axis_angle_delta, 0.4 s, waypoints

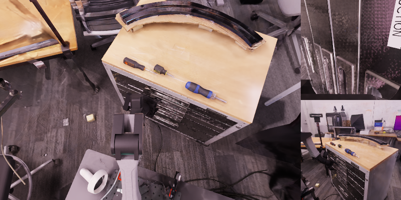R 477 122 -204, 71 -6 -70, 70 2 72, 50. Camera 168 -5 770, 30 17 -94, 44 -90 -2

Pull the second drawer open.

position: -6.7 0.0 -2.0; rotation: 0.43 0.68 0.59 6.6; gripper: 4.1
